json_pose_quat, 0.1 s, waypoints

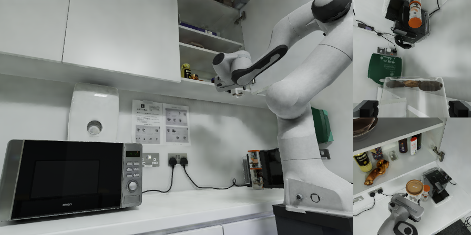R 410 -154 590, 52 -81 -26, 84 54 0, 75. Camera -426 622 145, 88 -40 26, -40 -91 -4
{"arm": {"position": [0.410, -0.154, 0.590], "rotation": [0.534, 0.381, 0.696, -0.292], "gripper": 0.075}}

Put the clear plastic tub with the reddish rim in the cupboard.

{"arm": {"position": [0.446, -0.164, 0.711], "rotation": [0.574, 0.261, 0.749, -0.202], "gripper": 0.069}}
